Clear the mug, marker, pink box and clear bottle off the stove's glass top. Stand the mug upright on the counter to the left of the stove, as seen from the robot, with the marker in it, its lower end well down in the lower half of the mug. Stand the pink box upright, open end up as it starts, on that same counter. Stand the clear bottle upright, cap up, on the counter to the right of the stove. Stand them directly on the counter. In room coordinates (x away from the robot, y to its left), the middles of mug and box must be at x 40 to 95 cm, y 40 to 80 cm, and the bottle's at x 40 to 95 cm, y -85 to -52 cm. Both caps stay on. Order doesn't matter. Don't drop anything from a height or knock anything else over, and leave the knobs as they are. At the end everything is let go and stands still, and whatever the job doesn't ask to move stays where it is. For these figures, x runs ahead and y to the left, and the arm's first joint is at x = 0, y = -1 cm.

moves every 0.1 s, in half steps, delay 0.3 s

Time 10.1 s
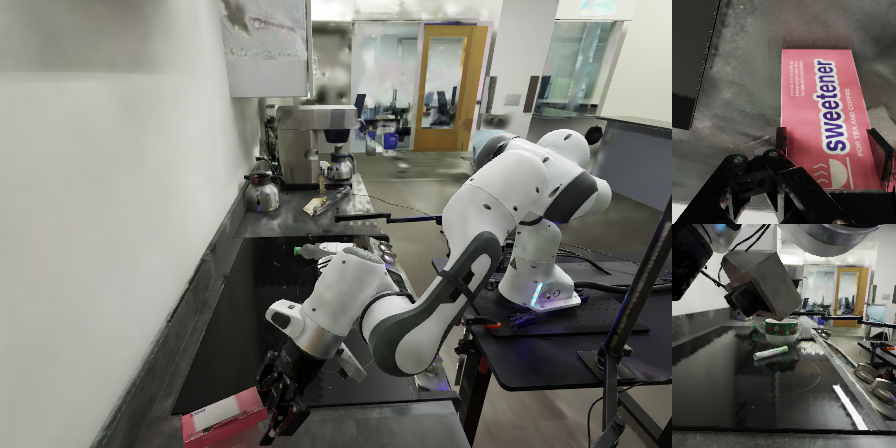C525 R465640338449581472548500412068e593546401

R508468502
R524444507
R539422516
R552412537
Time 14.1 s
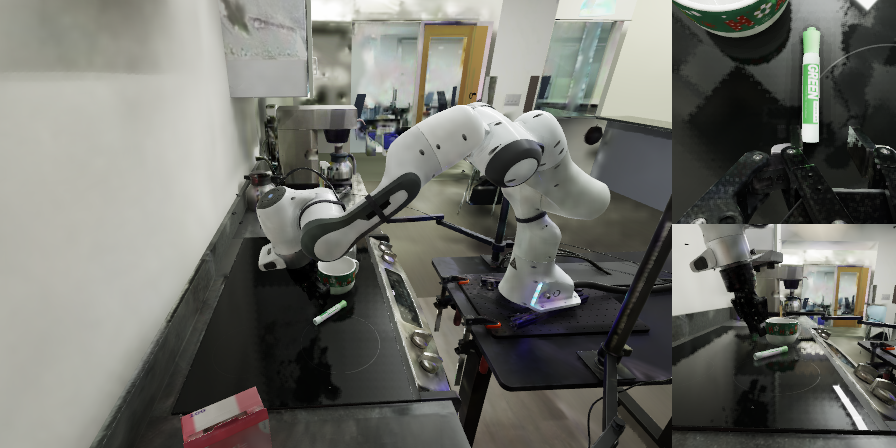C525 R486642428524594524571500429042e581534424

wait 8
R498510504
R500518506
R503538512
R509556517
R515566519
R519568517
R517558515
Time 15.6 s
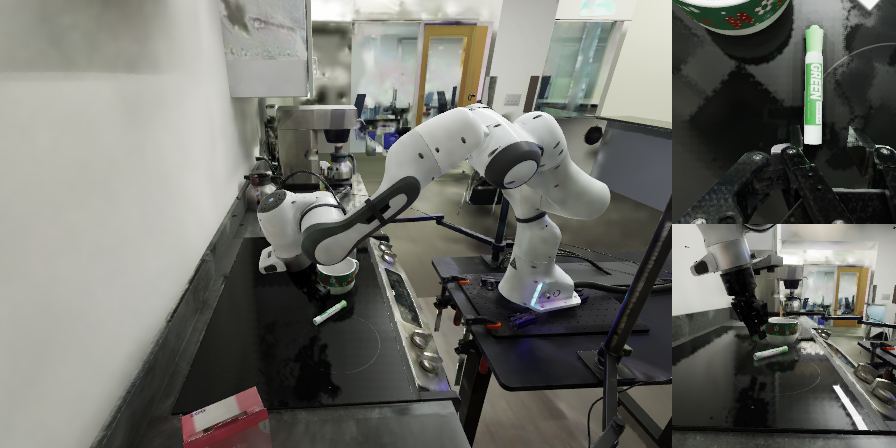C525 R486645429524594525571501430042e581536424

R515548511
R512534509
R510524507
R506514502
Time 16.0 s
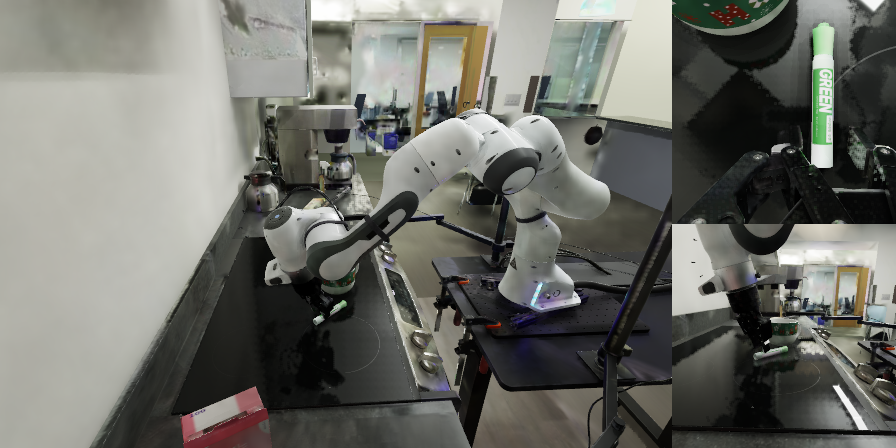C525 R488655432524594526571502430042e580538423

R504506500
R504504498
R504504498
R504504500496500498460
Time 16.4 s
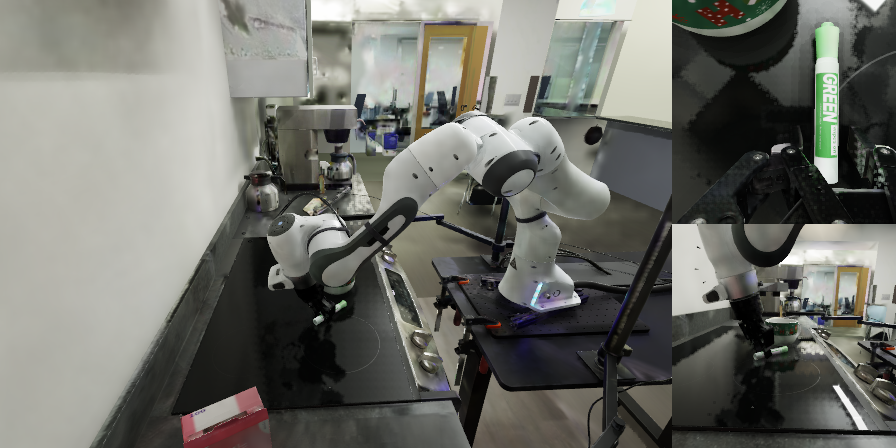C525 R489659433524594526571502429042e579539423

R504504500496502498460
R502502500496500498461
R502502500496500498471
R502500498496500498481
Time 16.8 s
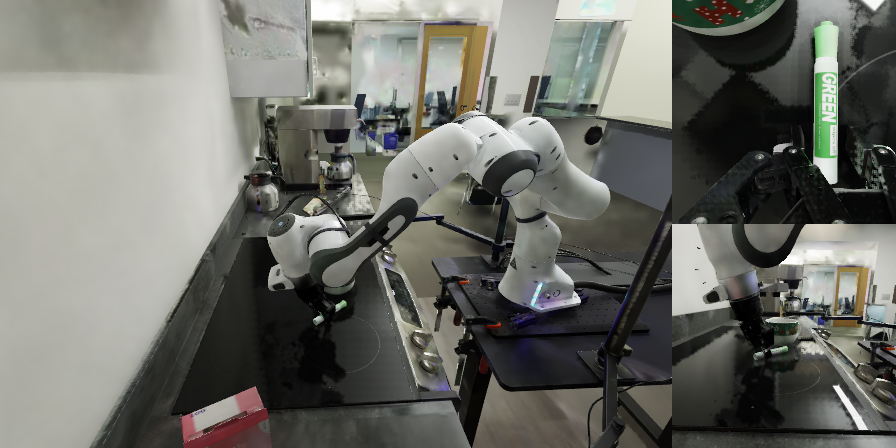C525 R490659433524594526571502429034e579539423

R502500498498500498483
R502500498498500500483
R502500498498500500483
hold
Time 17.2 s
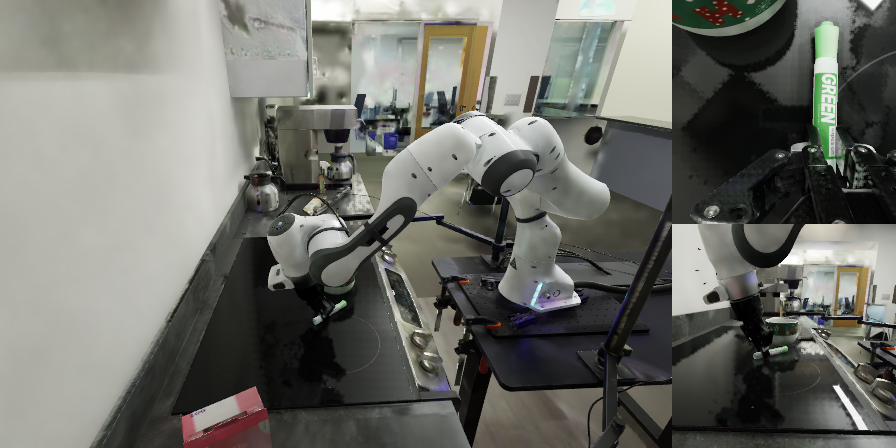C525 R490659433524594525571501429017e579539423

hold
hold
hold
hold
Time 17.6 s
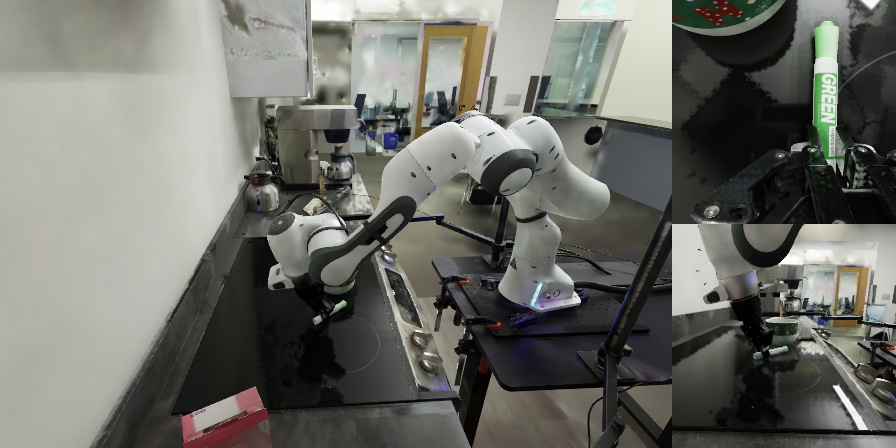C525 R490659433524594524571500429017e579539424

R502490498
R502480498
R502448500
R502418502
R504374504496498506490
R508342508491498510490
R513314515481494519490
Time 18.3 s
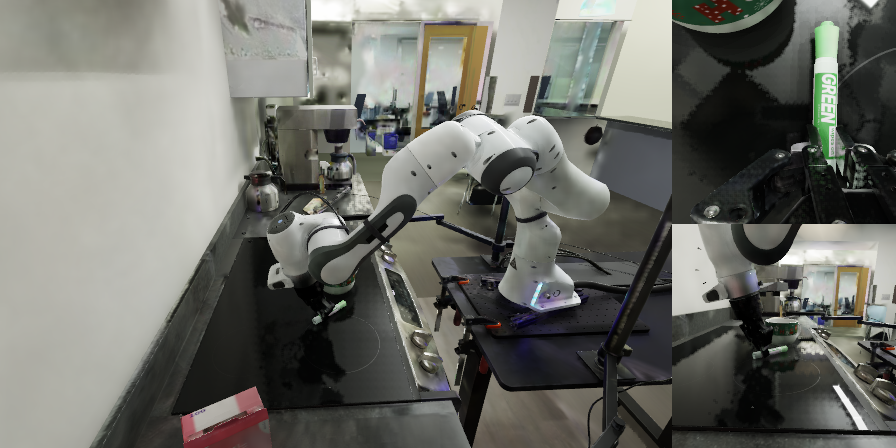C525 R489657431523594523571500429017e580536425

R521300515470492528490
R527296518462488536490
R535298518456488541490
R541312520454488539490
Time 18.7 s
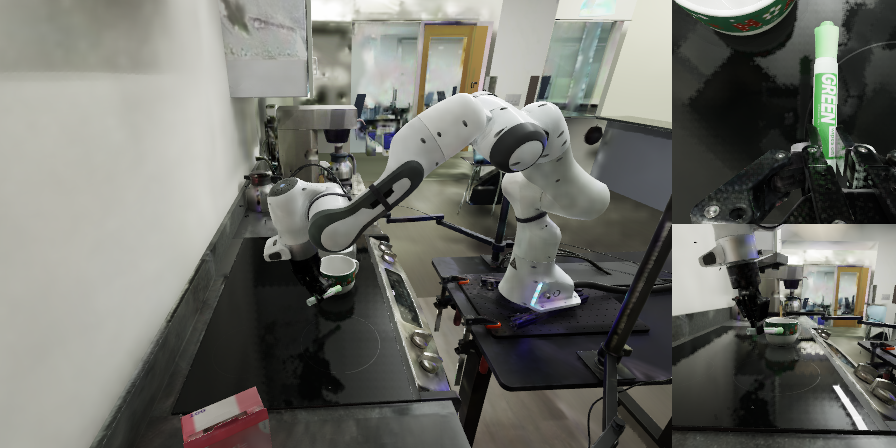C525 R485638430516597516572500430017e586526429

R543328523452488537490
R540358532458490534490
R536384540462492530490
R533430550471492524490
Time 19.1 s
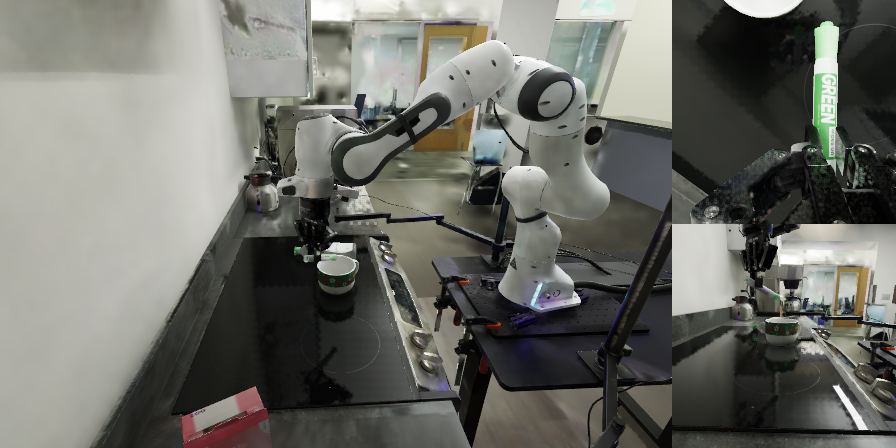C525 R485604432492599492576500435017e604505444

R531464556475494519490
R526514566475494521490
R522550573471494522490
R521580583469492524490
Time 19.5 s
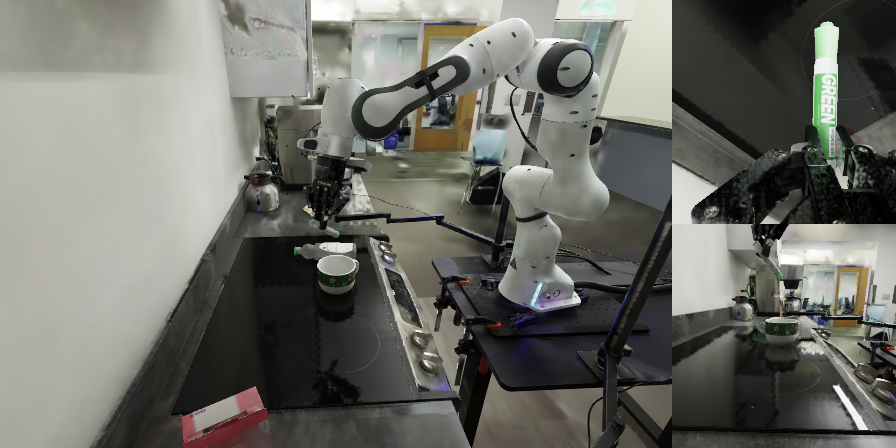C525 R488590438481595475579500438017e616497454

R523596589469492524490
R517592585477494521490
R509586579485496515490
R502570560493498510490
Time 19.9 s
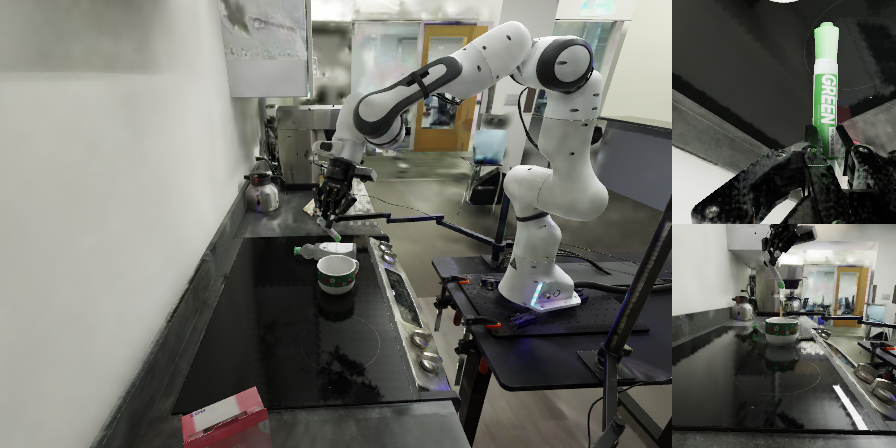C525 R491596447472586458581498442017e619496459

R497558546496496506490
R494544530
R495534522
R493520514
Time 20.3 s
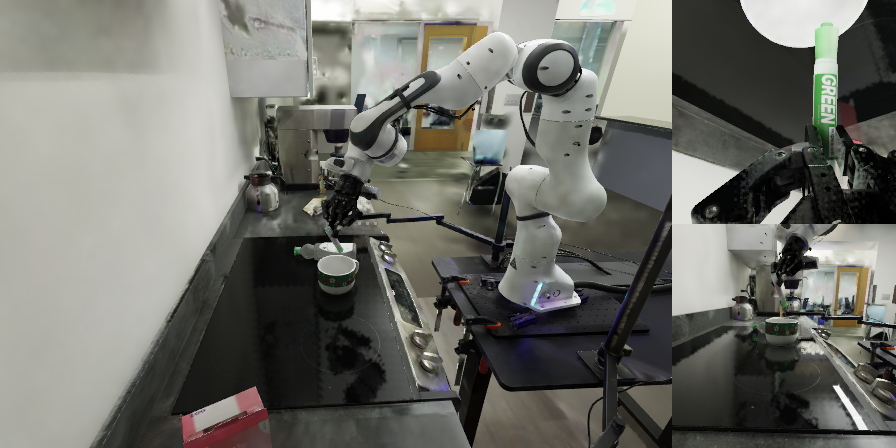C525 R495609459465580451582500442017e615497460

R492508508
R490502505
R490498505
R490498505
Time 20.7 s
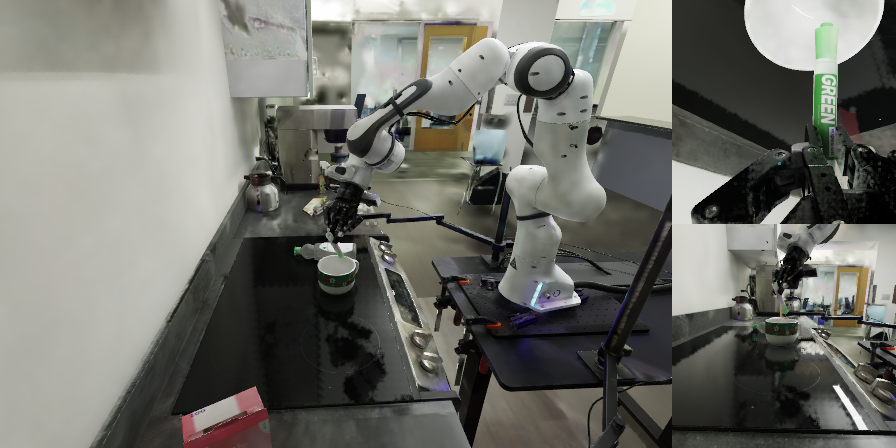C525 R495614461465579450582500443017e612498459

R490498505
R490498507
R492500508
R494500504
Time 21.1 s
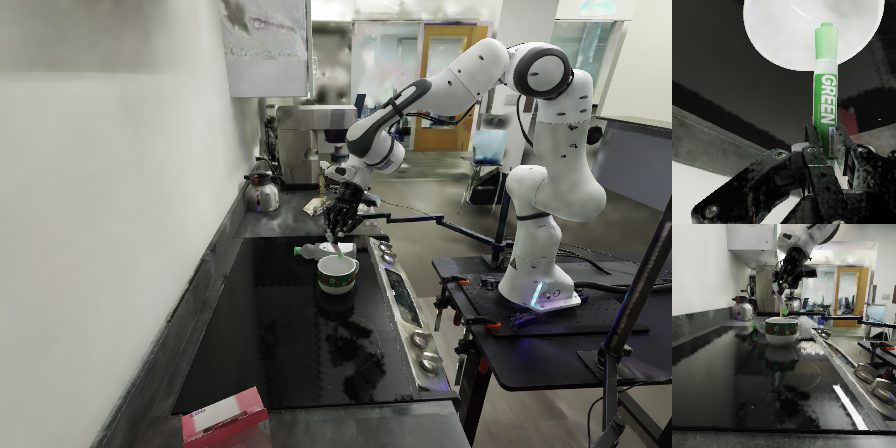C525 R495614461465579450582500443017e612499459

hold
hold
hold
hold
